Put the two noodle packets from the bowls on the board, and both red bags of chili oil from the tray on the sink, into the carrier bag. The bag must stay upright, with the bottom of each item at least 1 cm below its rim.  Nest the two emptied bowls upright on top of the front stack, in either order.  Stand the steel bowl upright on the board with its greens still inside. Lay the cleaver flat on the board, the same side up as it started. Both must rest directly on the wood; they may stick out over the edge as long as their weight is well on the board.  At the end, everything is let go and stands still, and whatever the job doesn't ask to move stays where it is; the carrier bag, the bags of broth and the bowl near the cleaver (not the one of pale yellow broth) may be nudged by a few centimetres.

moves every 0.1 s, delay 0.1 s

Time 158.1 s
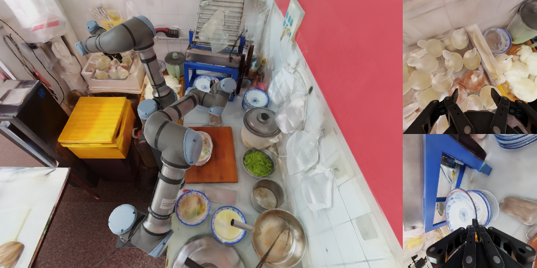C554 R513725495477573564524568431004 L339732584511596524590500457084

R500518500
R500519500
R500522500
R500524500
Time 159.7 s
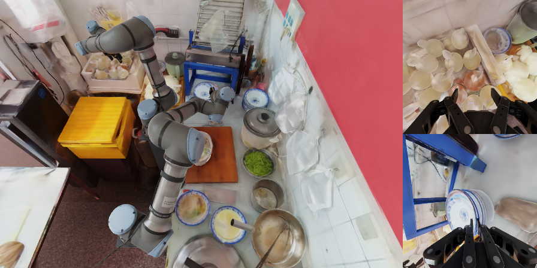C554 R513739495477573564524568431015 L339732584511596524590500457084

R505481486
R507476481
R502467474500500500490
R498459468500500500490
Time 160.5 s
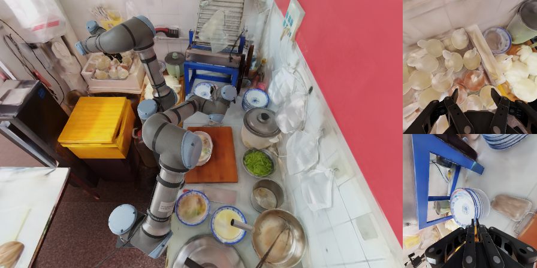C554 R514728486477573564525568431007 L339732584511596524590500457084

R499494497
R499496499
R500498500
hold
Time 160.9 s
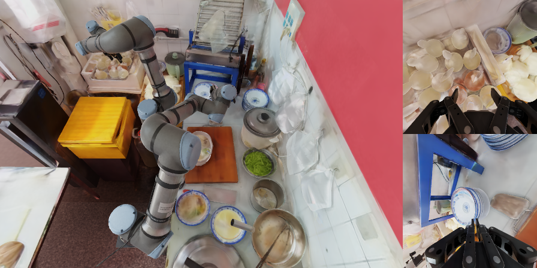C554 R513726484477573564525568431007 L339732584511596524590500457084

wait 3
R498501498499501500500
R492503488496502501500
R482505473491503502500
R469508452485505503500
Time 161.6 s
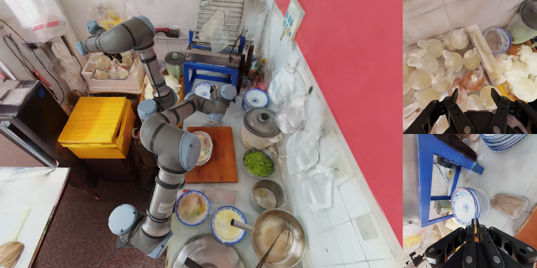C554 R513726484478574564524567430007 L339732584511596524590500457084

R457511429479507503500
R446516405474509503500
R437521380469511502500
R449518401475509501500
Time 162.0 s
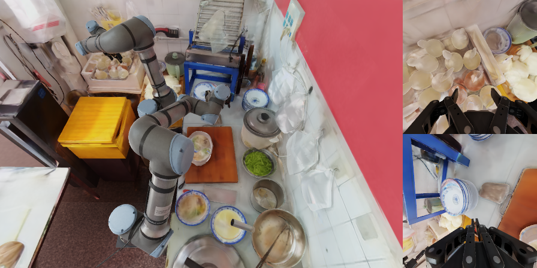C554 R504728469479582552518556419007 L339732584511596524590500457084

R446522383472509500500
R445527365470509498500
R456523388476507498500
R453528367472507497500
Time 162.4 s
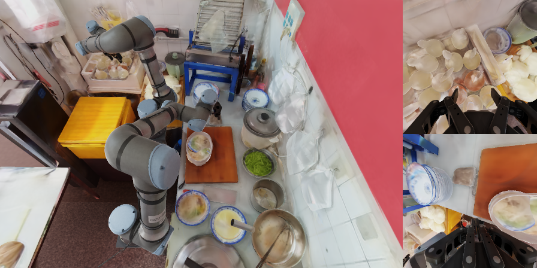C554 R489734437483594530510532406007 L339732584511596524590500457084

R466522400480505497500
R463528378476506496500
R462534358473506494500
R470528382478505494500
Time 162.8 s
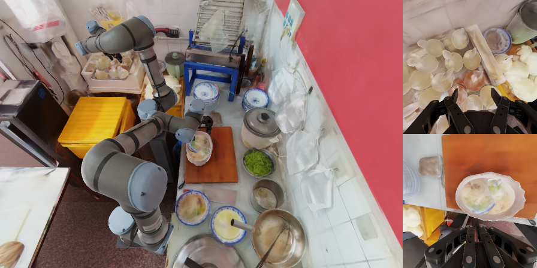C554 R481739413486598515507516402007 L339732584511596524590500457084

R470532367476505493500
R479524403482503494500
R480528391481503493500
R482530386480503492500
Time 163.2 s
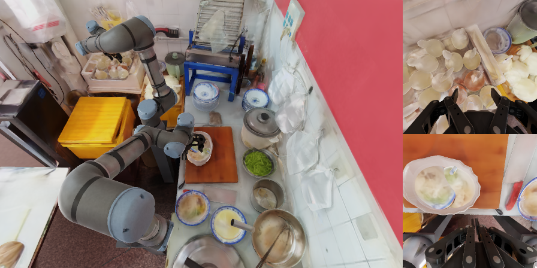C554 R474746383491600496503497400007 L339732584511596524590500457084

R484532382480502492500
R487530392481502492500
R491524415485501494500
R494516444490501496500
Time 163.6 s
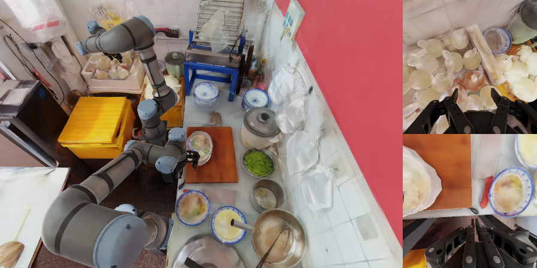C554 R470753357497598481500481402007 L339732584511596524590500457084

R497510467494500498500
R498506482497500499500
R499503491
R499502495
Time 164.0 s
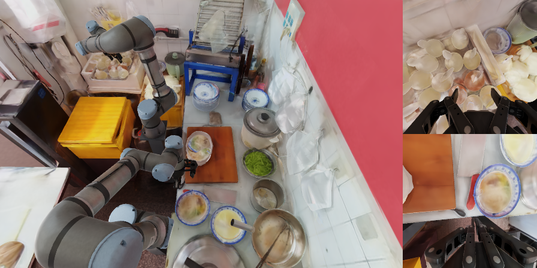C554 R469756347500597474499474403007 L339732584511596524590500457084

R499501497
R499501498
hold
hold
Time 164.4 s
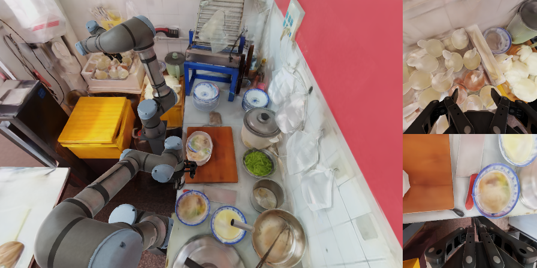C554 R468756346500597474499474403007 L339732584511596524590500457084

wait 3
R500506501
R499512500
R499518500
R498521500
R498522500
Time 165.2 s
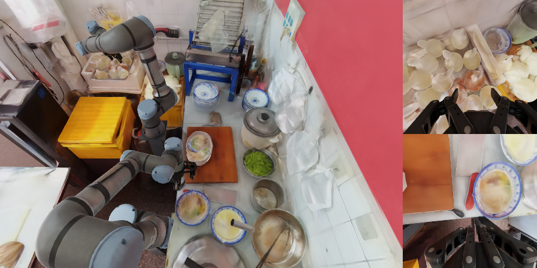C554 R468759346500597474499474403007 L339732584511596524590500457084

R498523500
R499524500
R499523500
R500522500
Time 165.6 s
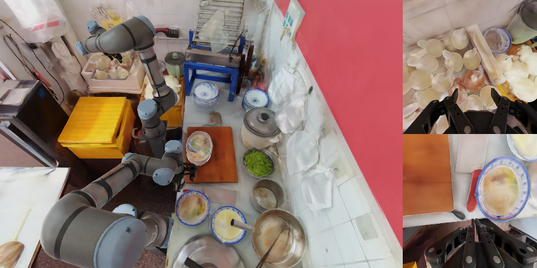C554 R468764346500597474499474403007 L339732584511596524590500457084

R501521500
R505516500
R508511500
R514507501
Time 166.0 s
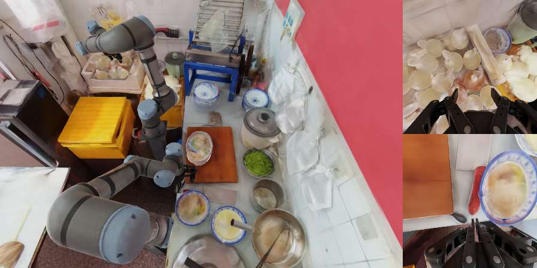C554 R468769346500597474499474403007 L339732584511596524590500457084

R518504502
R519502504
R521500505499500500500
R522500506
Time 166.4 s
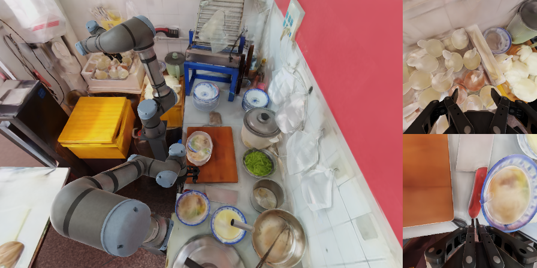C554 R472770346500596474499474404007 L339732584511596524590500457084

R522500506
R522500506498500500500
R523500506
R522499506
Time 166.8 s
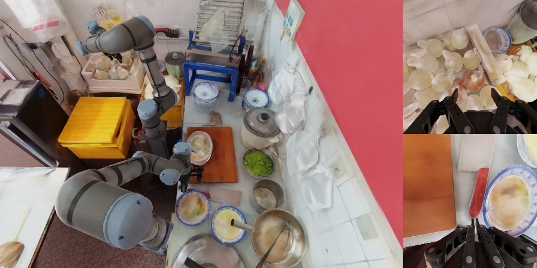C554 R477770347500596473499473404007 L339732584511596524590500457084

R522499505
R522500505498500500500
R518500504
R514500503
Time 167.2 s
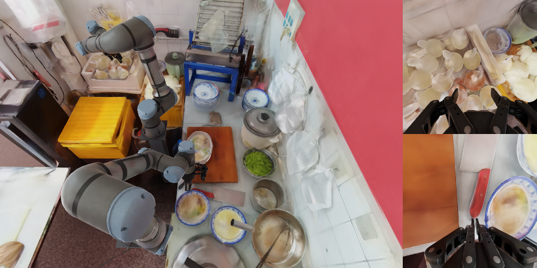C554 R482770348500596471499471404007 L339732584511596524590500457084

R508493503
R503486502
R504471504504503499500
R507459507508506499500
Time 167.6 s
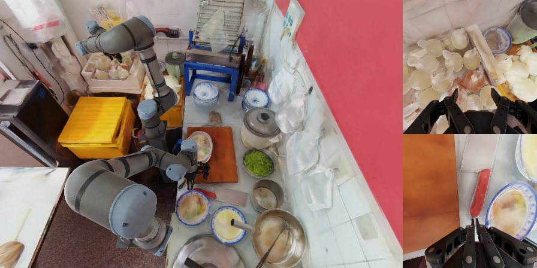C554 R484769349500596470499470404007 L339732584511596524590500457084

R513462505510507499516
R517469503509508499516
R520479500508507500516
R522485498507507500516
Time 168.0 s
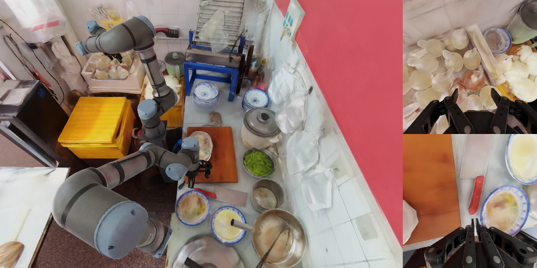C554 R487760350499597478493478403022 L339732584511596524590500457084

R523489496507506500500
R522491497506506499500
R522493496506505499512
R523494496506505499512
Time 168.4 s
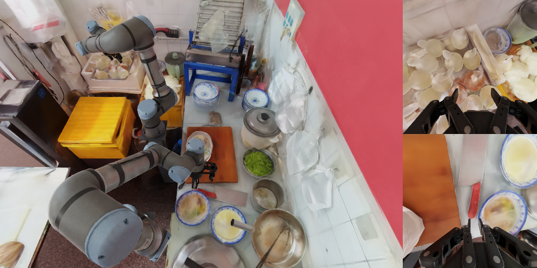C554 R492758349498598482489482402024 L339732584511596524590500457084

R523495495507505499512
R524496494507505499511
R523497494506505499500
R521497495506505499500
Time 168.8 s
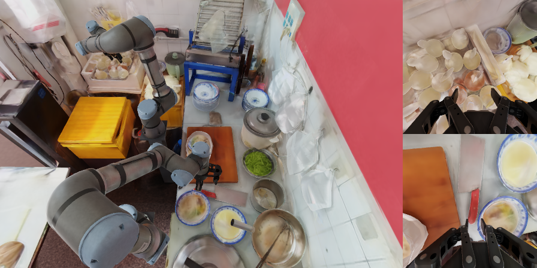C554 R497757348498599487485487402035 L339732584511596524590500457084

R520498495505504499500
R516498497504503499500
R514498497504503499508
R513498497503503499508
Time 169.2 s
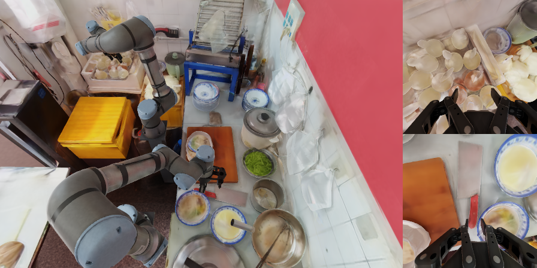C554 R502756346499600492481492402035 L339732584511596524590500457084

R513499497503503499508
R512499497503503499508
R512499497503503499500
R511499498503502500500
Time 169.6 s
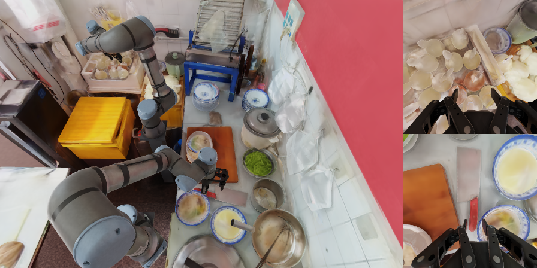C554 R504756345499600494479494402043 L339732584511596524590500457084

R510499498502502500500
R509499498502502500500
R508499498
R507499499502502499500
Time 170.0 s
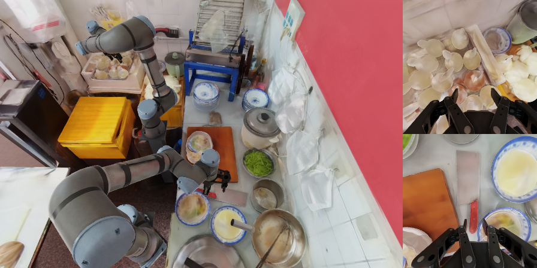C554 R507756345499600496477496403043 L339732584511596524590500457084

R507499499
R506499499
R506499499
R505500499501501500500
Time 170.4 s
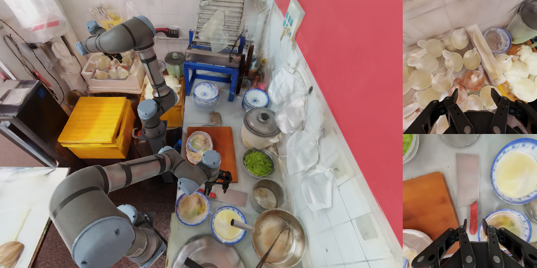C554 R508756344500600497476497403043 L339732584511596524590500457084

R505499499
R505499499502501500500
R505499500
R505499500
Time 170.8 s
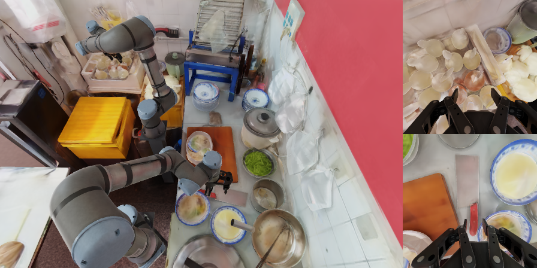C554 R509756344500600498475498403043 L339732584511596524590500457084

R505500500
R505500499501501500500
R505500499
R505499499501502499500
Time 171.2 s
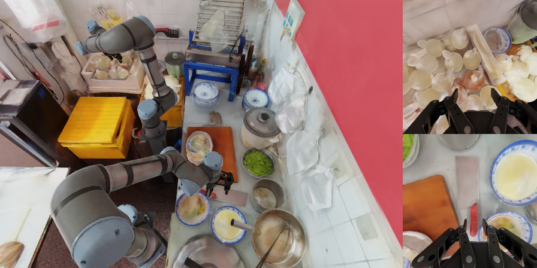C554 R510756344500600499474499403043 L339732584511596524590500457084

R504499500
R503499500
R502500500
hold
